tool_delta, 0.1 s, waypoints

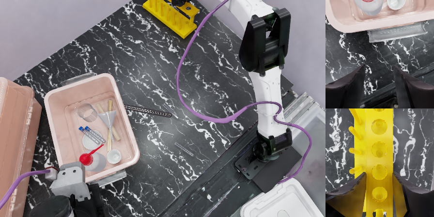R 57 671 641, -51 70 50, 71 2 71, 39. L -171 591 -55, -10 84 53, 98 -1 21, 45. Camera 776, 0 95 30, 100 -1 0

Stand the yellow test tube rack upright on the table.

R510480461518500483487 L524543496495479488501
